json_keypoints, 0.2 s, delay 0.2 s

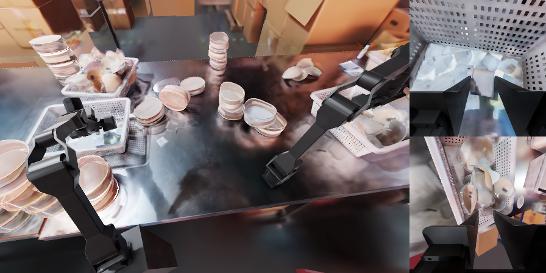R 16 -757 234, -7 -48 -87, -27 -83 48, 27. L 560 311 57, 61 -5 -79, -9 -100 -1, 41. Camera -135 72 667, 55 -26 -79, -43 -90 0
{"right": {"points": [24.6, -699.4, 338.9, 22.3, -737.7, 222.9, 9.9, -776.7, 245.4]}, "left": {"points": [487.0, 316.8, 151.9, 557.2, 280.5, 56.5, 562.5, 341.8, 56.9]}}

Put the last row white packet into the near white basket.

{"right": {"points": [24.6, -699.2, 338.9, 22.4, -737.8, 222.9, 10.1, -776.5, 245.3]}, "left": {"points": [491.0, 316.4, 131.7, 558.2, 267.9, 34.8, 565.6, 353.6, 35.3]}}
